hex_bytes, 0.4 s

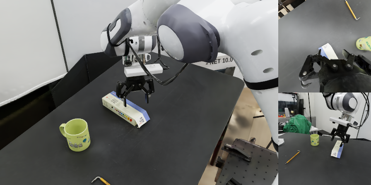R -12 648 726, 4 94 -35, -95 -8 -32, 88. Camera 751, 0 63 78, 100 0 0

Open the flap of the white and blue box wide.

5A18BC78F91260150F005
